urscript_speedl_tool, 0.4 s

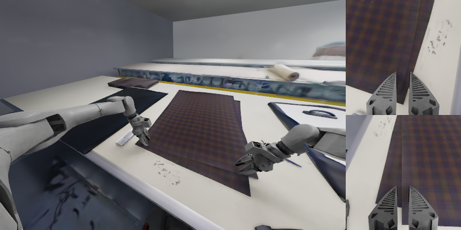R 370 583 283, -36 92 12, 32 0 95, 39. L -205 583 487, 23 97 -3, -13 0 -99, 42. Base. Camera 633, -1 57 82, 100 2 0

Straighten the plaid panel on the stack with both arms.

speedl(in_tool([-0.001, 0.001, 0.000, 0.00, 0.00, 0.00]), a=5) # right
rq_move(173) # right
speedl(in_tool([0.036, 0.016, 0.012, -0.03, -0.03, 0.23]), a=5) # left
rq_move(174) # left
set_base([0.000, 0.000, 0.000])
